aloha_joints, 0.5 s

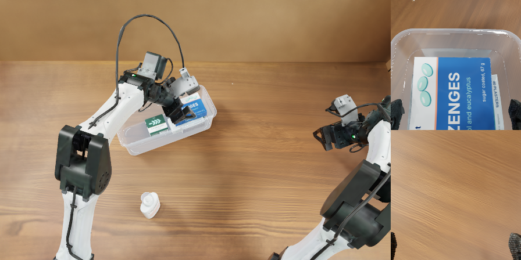R joints -36 111 88 -49 -29 -54, 393 -445 126, 50 23 -83, 38 -93 -2, 91. L joints -21 132 114 -41 31 40, 495 -18 106, 23 -62 -75, -93 -38 3, 90. Camera -17 -37 903, 47 -1 -88, 0 -100 1
[-0.367, 2.310, 1.985, -0.721, 0.534, 0.692, 0.96, -0.634, 1.938, 1.542, -0.859, -0.507, -0.941, 0.98]

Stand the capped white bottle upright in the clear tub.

[-0.400, 2.051, 1.826, -0.796, 0.417, 0.594, 0.87, -0.634, 1.939, 1.542, -0.859, -0.507, -0.941, 0.99]
